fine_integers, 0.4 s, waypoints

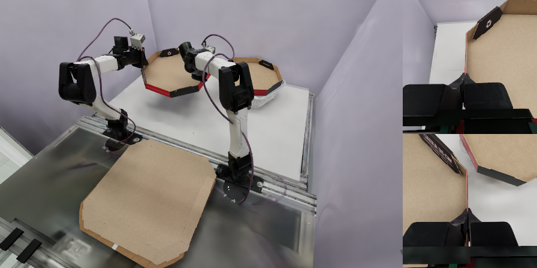R 356 5 193, 81 -5 -58, -6 -100 0, 1. L 357 351 212, 95 -2 -32, -3 -100 -3, 1. Camera -439 -318 735, 61 26 -74, 40 -92 0
35639,472,19344,27609,-873,14265,106,35730,35053,21220,-25513,632,-18278,130

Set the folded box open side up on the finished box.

39270,-5182,20896,27781,-186,13803,0,38874,29460,21092,-26369,-19,-17268,0
